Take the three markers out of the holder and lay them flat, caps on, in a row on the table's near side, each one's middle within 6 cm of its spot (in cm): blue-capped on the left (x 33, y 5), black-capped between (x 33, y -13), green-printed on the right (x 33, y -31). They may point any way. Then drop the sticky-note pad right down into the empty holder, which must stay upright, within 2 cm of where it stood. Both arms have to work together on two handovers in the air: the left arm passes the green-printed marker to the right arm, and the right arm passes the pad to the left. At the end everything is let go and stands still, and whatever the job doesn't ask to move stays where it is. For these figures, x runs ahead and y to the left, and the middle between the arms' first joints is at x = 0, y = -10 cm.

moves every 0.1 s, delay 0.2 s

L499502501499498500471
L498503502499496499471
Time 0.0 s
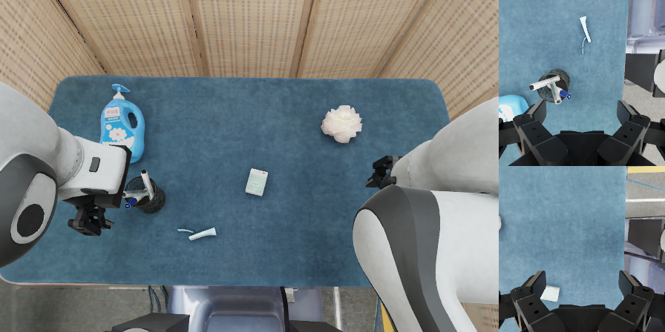C567 R558629282501600503495503400085e551548161 L434634287501600499495499400085e427547170

L496507505497491499473
L494512508495486498488
L491518512493480497500
L491522517490476497500
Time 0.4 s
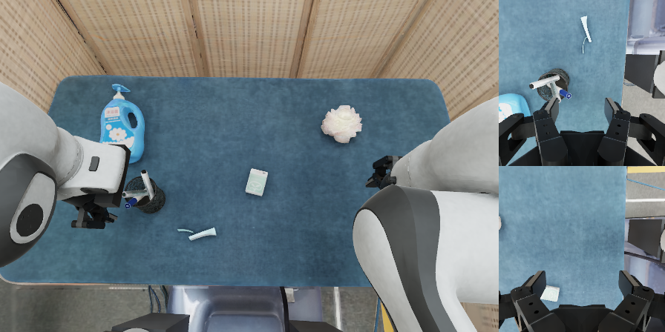C567 R558629282501600503495503400085e551548161 L432634287501600498503498400056e427546172

L490525521489474496500
L491527523488473496500
L491527524488473497500
L491527524488472498500
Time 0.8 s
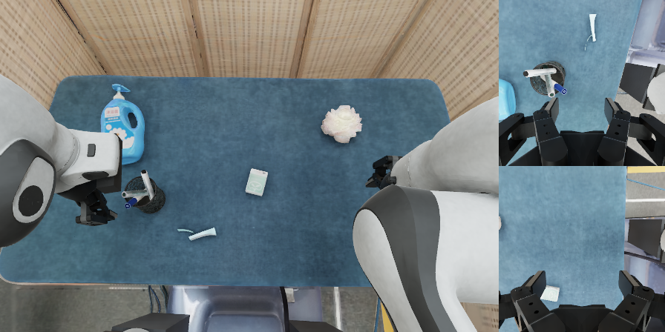C567 R558629282501600503495503400085e551548161 L429639290503600492523491403056e429543179

L491526524488472498500
L492526524488473499500
L492525523488473499500
L492525522487473500500
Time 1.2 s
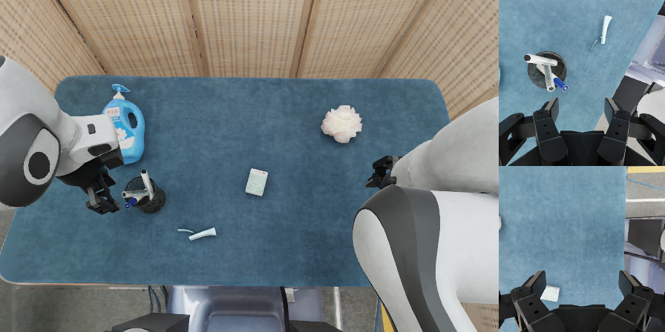C567 R558629282501600503495503400085e551548161 L426646295508598482550481415056e429540195

L492525521487473500500
L492525520486473500500
L492525519485473501500
L492524519485474501500
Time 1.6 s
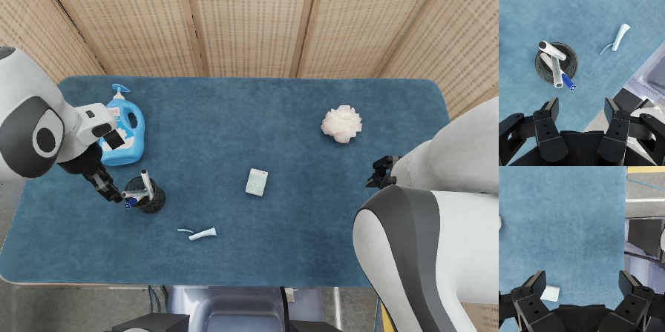C567 R558629282501600503495503400085e551548161 L423652300511597476568475430056e428539206

L492524519485474502500
L493523519485476502500
L495518515488481501500
L496516513489483500500
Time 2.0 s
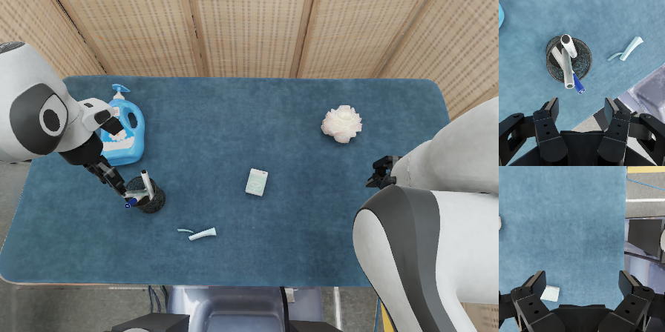C567 R558629282501600503495503400085e551548161 L420658304514594468583471452056e426540219

L497513511490485500500
L498511509491486500500
L498510509492487500500
L499508507494490500500
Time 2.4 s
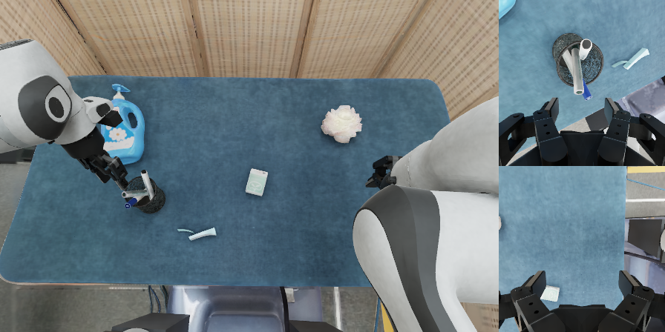C567 R558629282501600503495503400085e551548161 L418661307516591463589470466056e425542227

L499508507494491500500
L499509506493490500500
L499510507493490500500
L499509506494491500500
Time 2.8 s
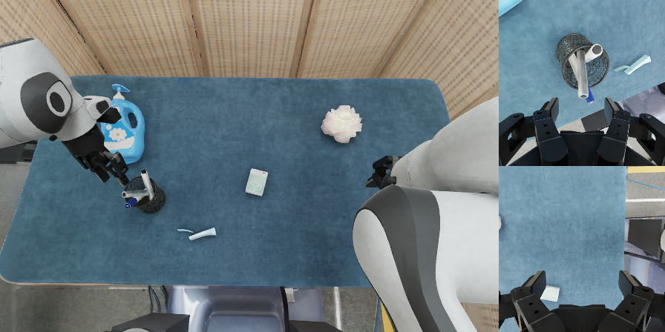C567 R558629282501600503495503400085e551548161 L417663308517590461592471474056e424544231

L500507505495493499500
L501505504496495498500
L502504502496496498500
L502503502497497498500
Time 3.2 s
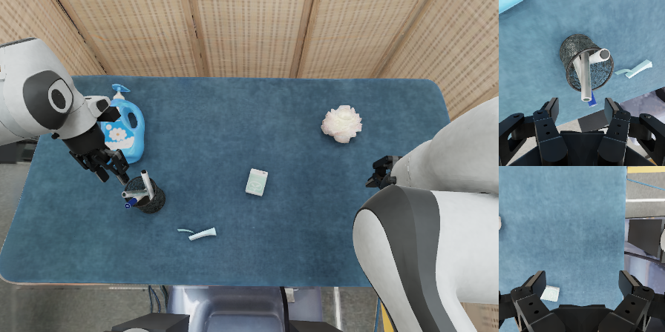C567 R558629282501600503495503400085e551548161 L416664309518589459594472479056e423545234

L502503502497497498500
L501503502498497499500
L500503502
L500502501
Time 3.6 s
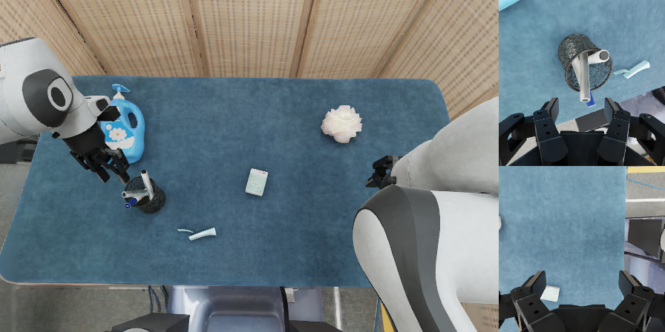C567 R558629282501600503495503400085e551548161 L417665310520588458594470482056e423545236

hold
hold
hold
L501498499
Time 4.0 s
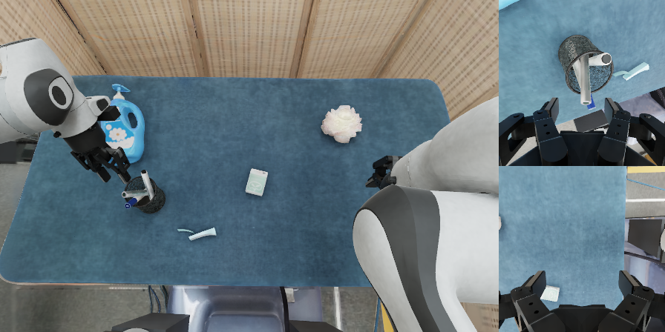C567 R558629282501600503495503400085e551548161 L417665310521588457594470483056e423546237

hold
hold
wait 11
L501501498
L501501498
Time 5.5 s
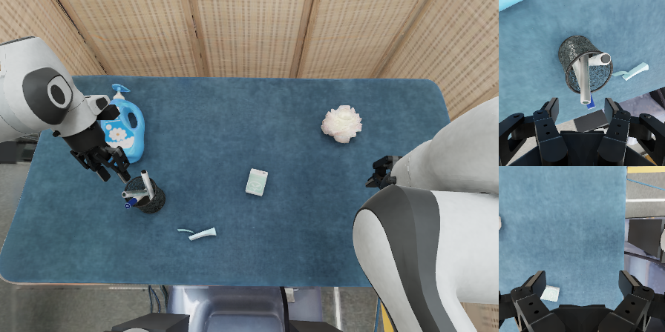C567 R558629282501600503495503400085e551548161 L417665310521588458594470483056e423546236

hold
hold
hold
hold
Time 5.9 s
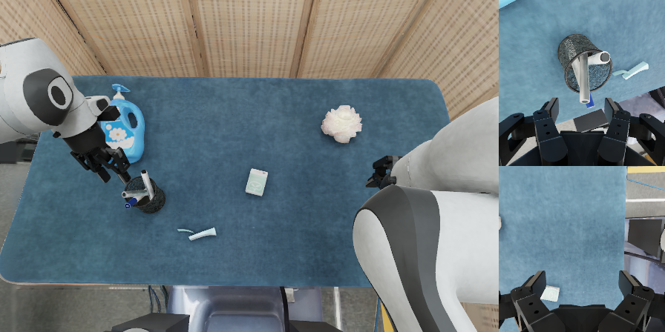C567 R558629282501600503495503400085e551548161 L417665309521588457594470483056e423545236

hold
L500502500499501500478
L502504499497502501478
L504508497495504502479
L506513494493505504495
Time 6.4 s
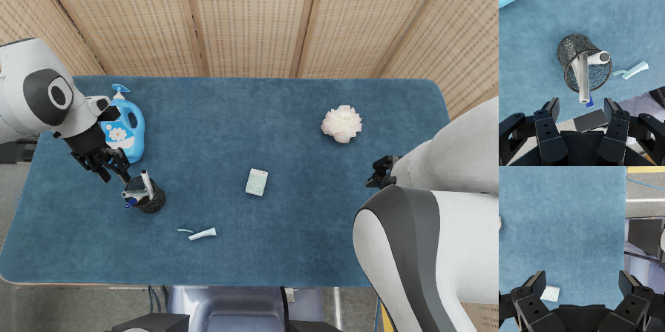C567 R558629282501600503495503400085e551548161 L417665309521588457594470483039e423545236

L505518492492506505500
L502522492491506506500
L499522494492505505500
L496521495493504504500
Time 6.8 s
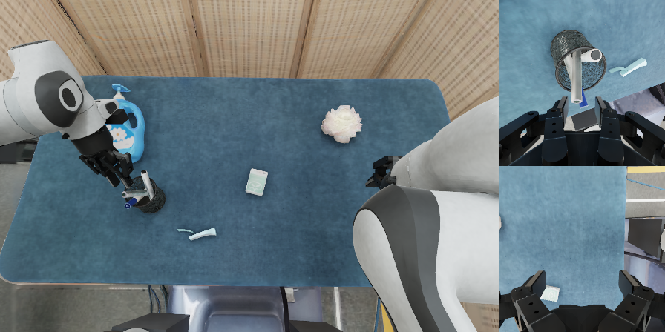C567 R558629282501600503495503400085e551548161 L421667307518586453594471482034e424546237

L493519497495504503500
L492517497496503503500
L491516498497503503500
L492516498498503503500
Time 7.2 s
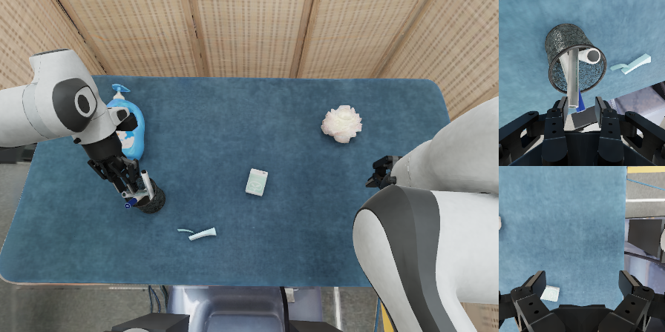C567 R558629282501600503495503400085e551548161 L423670304516584449594471482034e424547239

L492517499499503503500
L492517500499503503500
L492515502499503503500
L492513503499503503500
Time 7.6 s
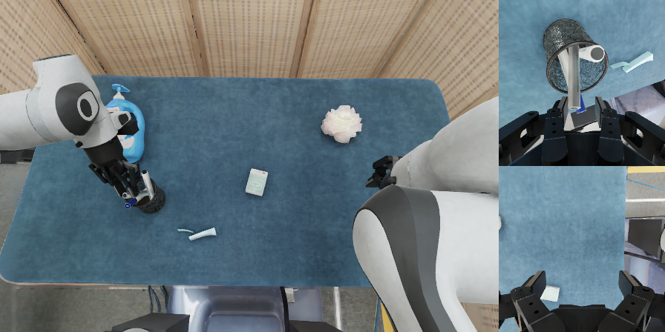C567 R558629282501600503495503400085e551548161 L423672303516584448594471482034e424547240

L492512505499503503500
L492511505500503503500
L492511505500503503500
L492511505500503503500
L493510504499502502500
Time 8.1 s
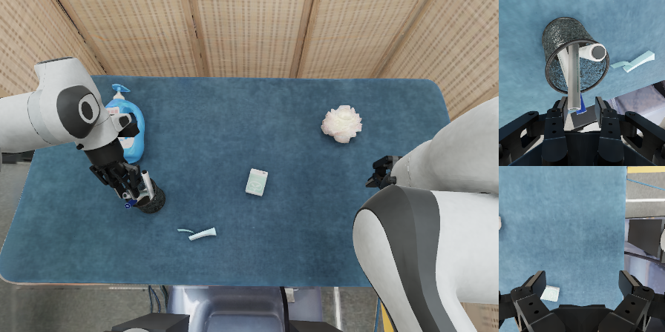C567 R558629282501600503495503400085e551548161 L422673302515584448594472481034e424547240

L496508504
L497504504
L498500505
L499497504
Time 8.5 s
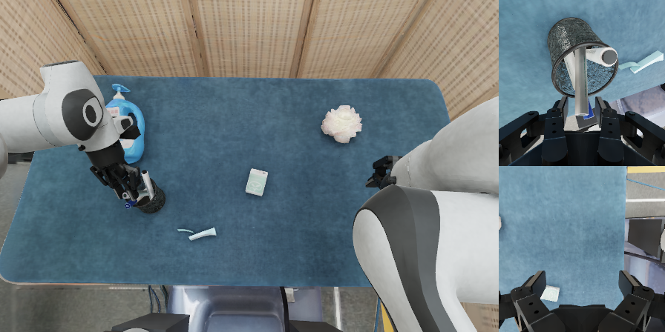C567 R558629282501600503495503400085e551548161 L421676302513584447594473480034e424548242

L500496502
L500497500
L500497498
L501498497
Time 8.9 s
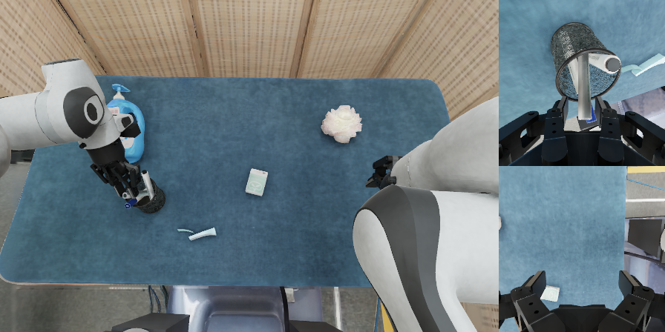C567 R558629282501600503495503400085e551548161 L421676304513584448594473480034e424549243

L501498497
L501498497
L500498497
L500498498
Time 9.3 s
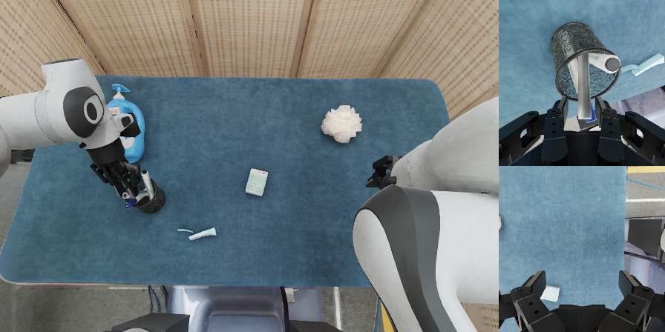C567 R558629282501600503495503400085e551548161 L421676304513584447594473480034e424549243

hold
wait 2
L500496501501500500506
L499493503501500500506
L498486507501500500506
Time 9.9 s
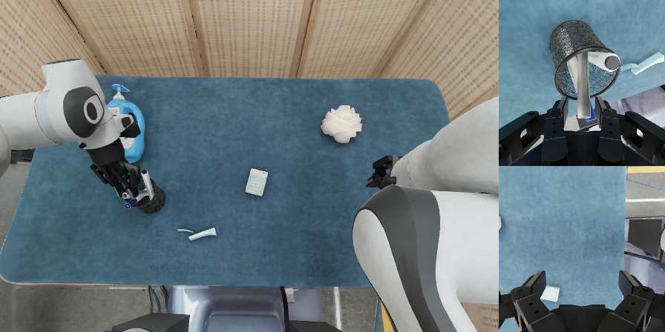C567 R558629282501600503495503400085e551548161 L421676303513584447594473480034e424549243

L497479511
L495475512502496499500
L493474512503492498500
L491478507504486496500
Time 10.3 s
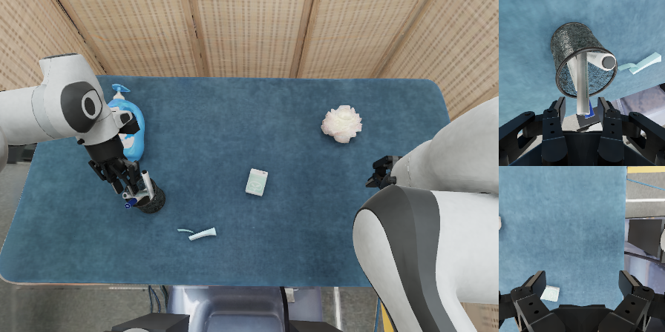C567 R558629282501600503495503400085e551548161 L421672306513584447594473480040e423548242

L491482502505481493500
L492487498505478491500
L494491495505478491500
L497494493504482492500
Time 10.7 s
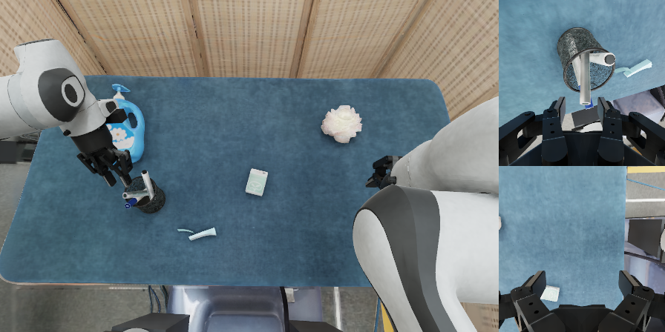C567 R558629282501600503495503400085e551548161 L417666309524585453595470494040e422547239

L500496493504484493500
L502497494504484493500
L504498497504488495500
L503499498504491496500
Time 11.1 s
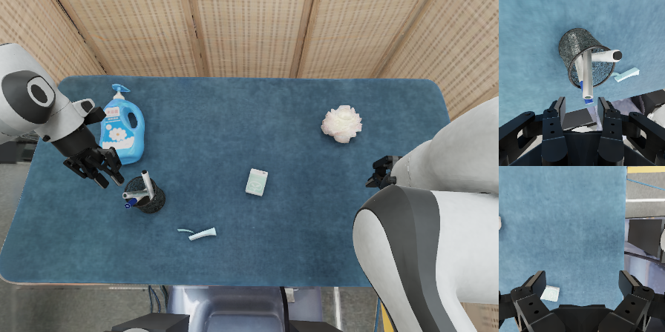C567 R558629282501600503495503400085e551548161 L415665307535584458593465507040e420546237

L504500500504494497500
L505500501504496498500
L505500501504496498500
L504500501504496498500
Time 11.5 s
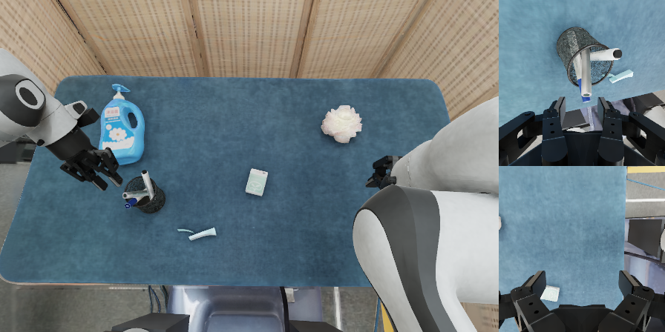C567 R558629282501600503495503400085e551548161 L415664306537583459593464510040e420545236

L503500500503497499500
hold
hold
hold
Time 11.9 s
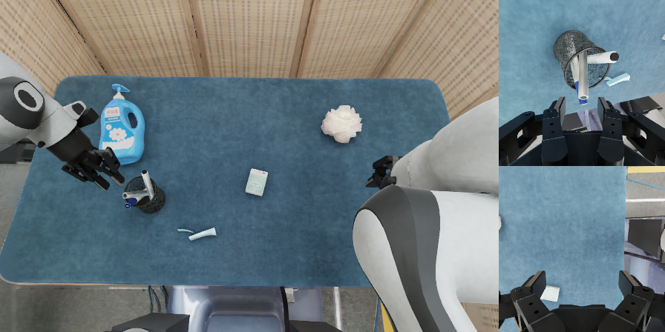C567 R558629282501600503495503400085e551548161 L416664306539584462592462512040e420545235

hold
hold
hold
hold
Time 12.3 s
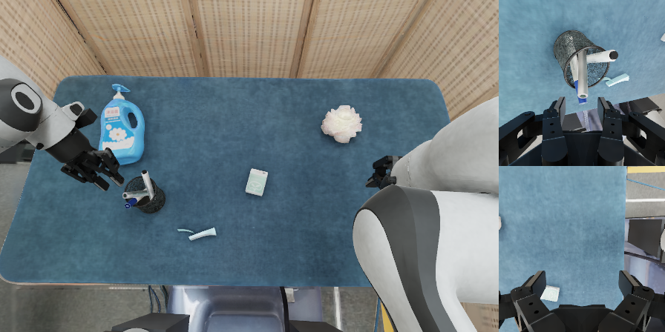C567 R558629282501600503495503400085e551548161 L416664306539584463592462512040e420545234

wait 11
L501503501500502500494
L503505500500503501494
L506509499501507503494
L508513498501509505500
L509518495501511506500
L508520491500511507500
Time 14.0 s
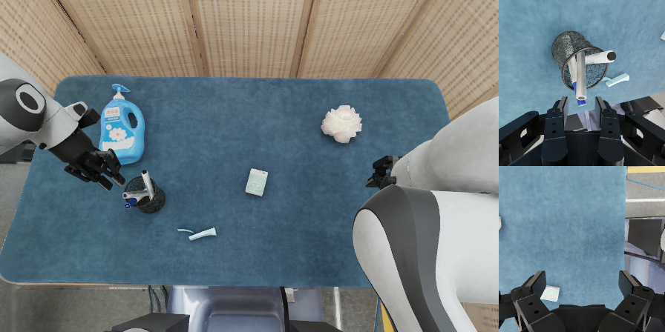C567 R558629282501600503495503400085e551548161 L417665307538585463592462508034e421545234

L505518490500509506500
L502516490500507505500
L499513491500505504500
L497512491500503504500
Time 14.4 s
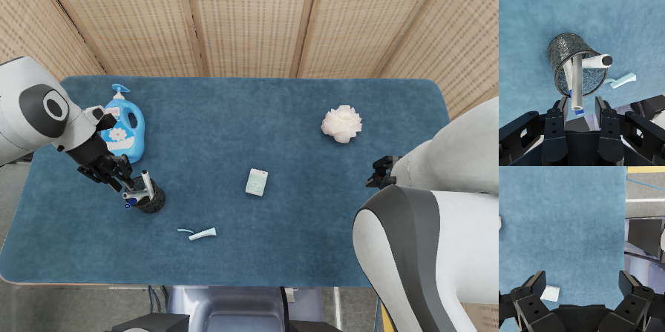C567 R558629282501600503495503400085e551548161 L421671306532586460594466500034e422545236

L497511491500503503500
L498511491500503503500
L498511491500503503500
L499510492500502503500
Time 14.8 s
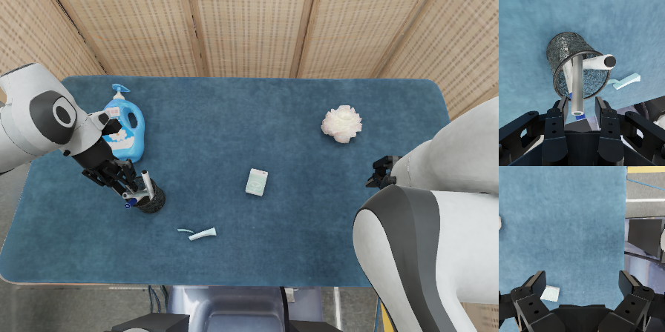C567 R558629282501600503495503400085e551548161 L422673304531586460594466499034e422545236

L498507493500502503500
L497505495499502503500
L497503496499502503500
L497502496500502503500
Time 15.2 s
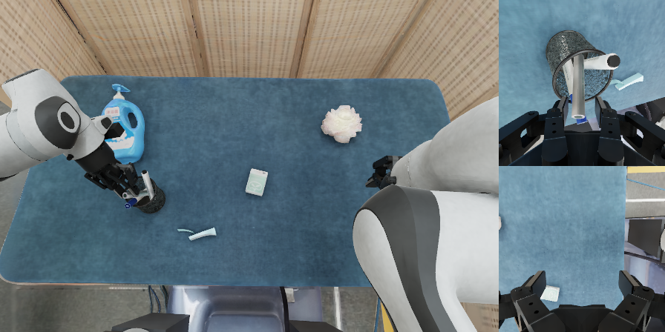C567 R558629282501600503495503400085e551548161 L422675303530587460594466499034e423545236

L497502497500502503500
L497502497
L498501497
L498500498
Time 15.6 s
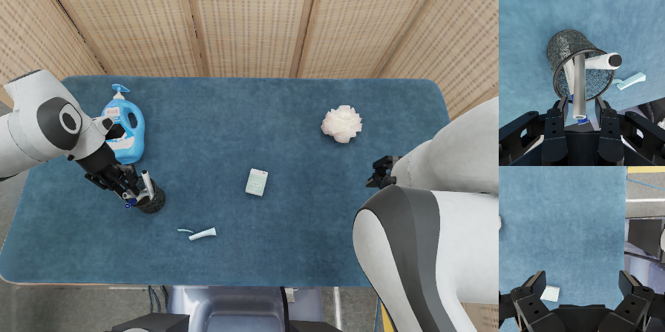C567 R558629282501600503495503400085e551548161 L422675303529587460595468497034e423545236

L499499498
hold
hold
L499498500
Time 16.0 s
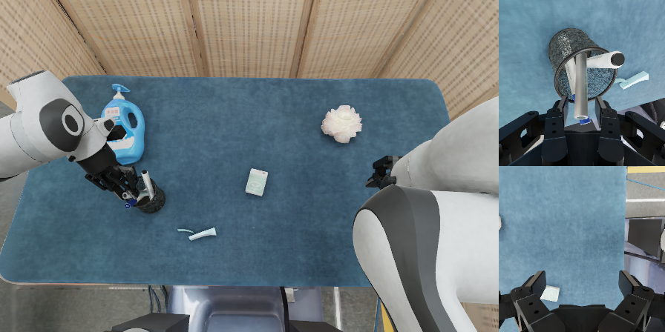C567 R558629282501600503495503400085e551548161 L422676303527587459595469497034e423545236

L499498500
L499498500
L500498499
L500498500
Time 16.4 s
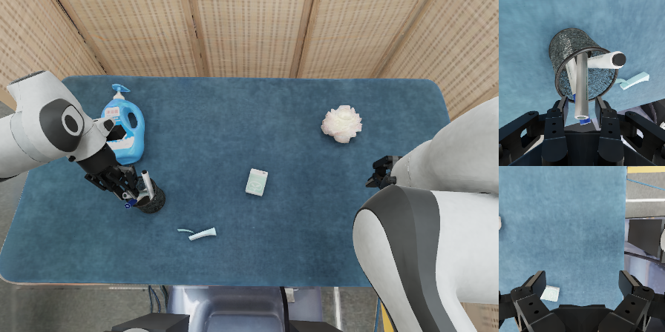C567 R558629282501600503495503400085e551548161 L421676303528587459595469498034e423545236

L501498500
L501498500
L500498499
hold
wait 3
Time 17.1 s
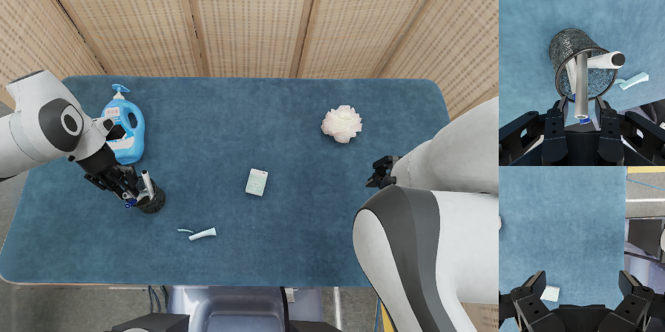C567 R558629282501600503495503400085e551548161 L421675303527587460595469497034e423545236

hold
hold
hold
hold
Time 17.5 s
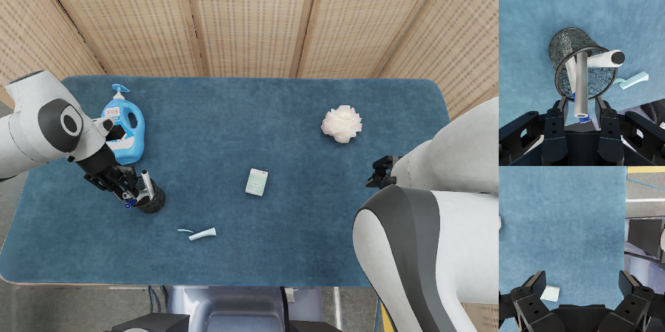C567 R558629282501600503495503400085e551548161 L421675302527587460595469497034e423545236

hold
R500500500500500500489 L500501499500500500466
R500500500500500500489 L500502497500500500466
R500500500500500500490 L500502497500500500467
L500502497500500500483
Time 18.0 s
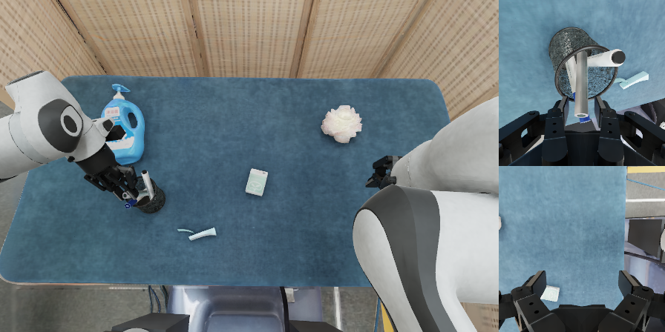C567 R558629282501600503495503400074e551548161 L421676302527587460595469497017e423545235

L500502498500500500486
L500502499500500500486
L499499499500500500486
L498497499
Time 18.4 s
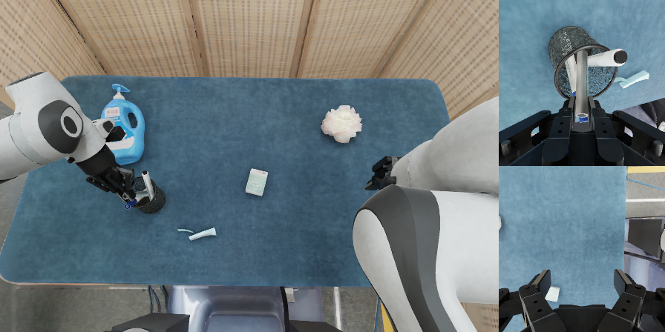C567 R558629282501600503495503400074e551548161 L421676302528587459595469498014e423545235

L495488498
L493480497
L489467494
L487457492
L489462494
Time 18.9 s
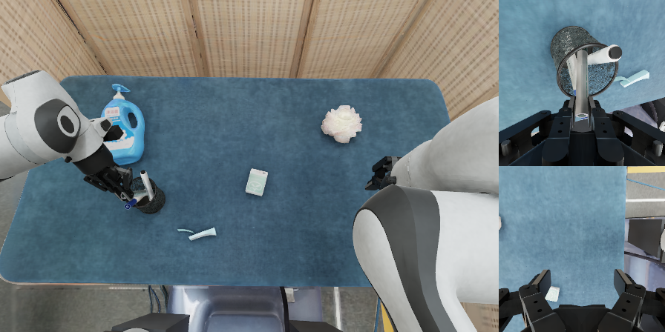C567 R558629282501600503495503400074e551548161 L420673301527588460595469497014e423544232

L488459495
L488458496
L489462496
L489458497500502498490
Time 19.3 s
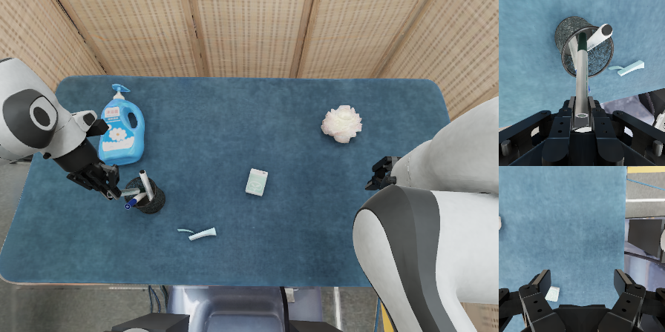C567 R558629282501600503495503400074e551548161 L416661299527588460595470497014e423542225

L491456497500503497490
L500461498503507495490
L508466499506511493490
L519478500509517491490
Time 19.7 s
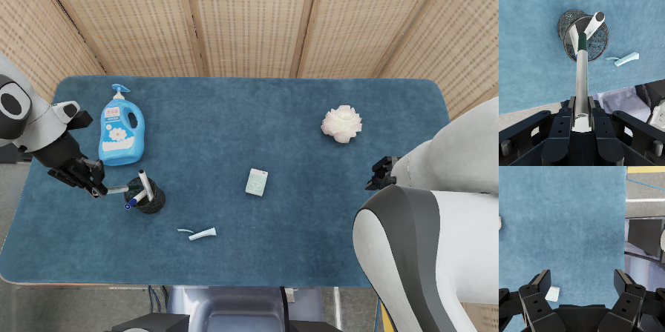C567 R558629282501600503495503400074e551548161 L414649298527588461595469495014e424540218

L530487500511520489490
L540495500513523488490
L546500501514523487490
L548502503516523487490
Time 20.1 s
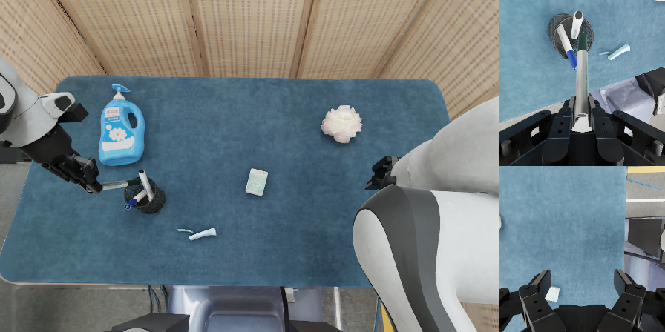C567 R558629282501600503495503400074e551548161 L419645297526590465590464474014e426539212

L547503503516523488490
L546503503516523488490
L546503502516523488490
R495502501500500501500 L546504503516523488490
